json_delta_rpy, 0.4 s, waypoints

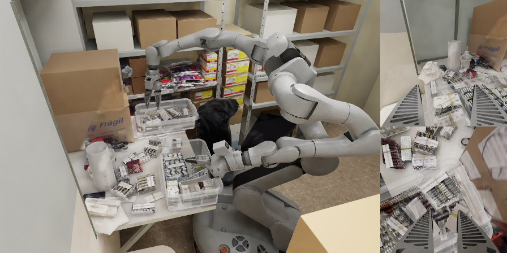R 635 -307 148, 5 12 -99, 100 -5 5, 59. L 342 270 198, 93 3 -36, 3 -100 0, 119. Camera 219 1010 932, 11 -82 -56, -99 -14 0

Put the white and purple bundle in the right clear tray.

{"right": {"position": {"x": -32.7, "y": 65.8, "z": 12.1}, "rotation": {"roll": -8.3, "pitch": 1.2, "yaw": 24.9}, "grip": 0.50}}
